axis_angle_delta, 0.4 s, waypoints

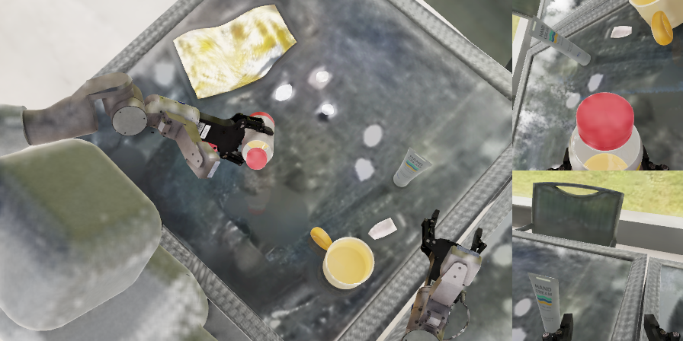R 464 -331 198, 92 27 -29, 28 -96 0, 70. L 373 42 140, 47 -72 -52, -78 -6 -63, 59. Camera 51 -226 1322, 23 19 -96, 65 -76 0

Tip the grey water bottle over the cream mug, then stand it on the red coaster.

left position: -0.7 5.5 -0.4; rotation: -0.59 0.80 0.11 8.1; gripper: 1.8
